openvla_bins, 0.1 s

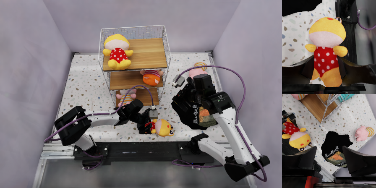R 220 18 813, -38 -11 92, 61 -78 15, 88. L 56 195 928, 82 39 42, 0 74 -68, 66. Camera 980, -1 -47 -88

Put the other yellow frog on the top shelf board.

130 123 131 127 128 130 255 127 127 125 130 124 125 72
